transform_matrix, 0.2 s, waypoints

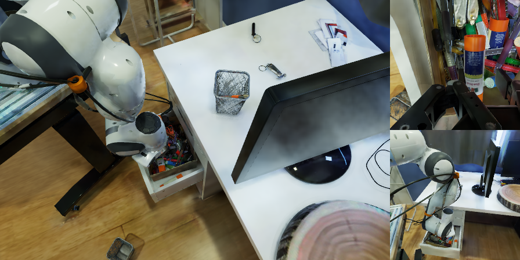R 348 144 -278, -7 5 -100, 59 80 0, 44. Camera 692 -46 666, -30 35 -89, 75 66 0
matrix: -0.801 0.594 -0.073 0.348 0.592 0.805 0.053 0.144 0.090 -0.001 -0.996 -0.278; gripper: 0.044

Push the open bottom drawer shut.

matrix: -0.805 0.589 -0.071 0.349 0.587 0.808 0.047 0.144 0.085 -0.004 -0.996 -0.234; gripper: 0.037
